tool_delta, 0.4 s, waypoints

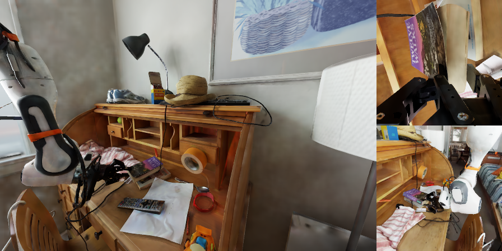R -319 367 584, 71 35 61, -40 92 -6, 33. Camera 435, 0 19 98, 100 -1 0

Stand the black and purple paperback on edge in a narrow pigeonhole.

R516512491494505492467
